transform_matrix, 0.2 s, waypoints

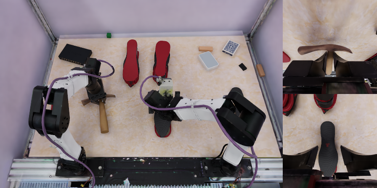R 279 -54 42, 71 -2 -71, -1 -100 2, 86. L 307 245 40, 19 -2 -98, 27 -96 7, 23. Camera -165 15 956, 49 3 -87, 1 -100 -3
right matrix: 0.708 -0.011 0.706 0.279 0.008 -1.000 -0.024 -0.054 0.706 0.023 -0.708 0.042; gripper: 0.086
left matrix: 0.944 0.271 0.190 0.307 0.280 -0.960 -0.021 0.245 0.177 0.073 -0.981 0.040; gripper: 0.023

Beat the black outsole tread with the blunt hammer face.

right matrix: 0.698 -0.018 0.716 0.283 -0.013 -1.000 -0.013 -0.049 0.716 -0.001 -0.698 0.033; gripper: 0.087
left matrix: 0.932 0.286 0.223 0.310 0.293 -0.956 0.002 0.245 0.214 0.064 -0.975 0.029; gripper: 0.000
